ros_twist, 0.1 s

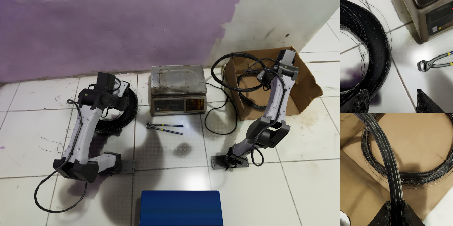R 339 -479 275, 46 -26 -85, -72 -67 -19, 13. L 253 231 269, 44 -21 -87, -42 -91 0, 45. Camera -193 32 992, 46 -2 -89, -5 -100 0

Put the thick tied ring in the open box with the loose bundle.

right_twist: {linear: {x: -0.019, y: -0.089, z: 0.000}, angular: {x: -0.02, y: -0.02, z: -0.39}}
right_gripper: {position: 0.000}
left_twist: {linear: {x: 0.000, y: 0.000, z: 0.000}, angular: {x: 0.00, y: 0.00, z: 0.00}}
left_gripper: {position: 0.046}
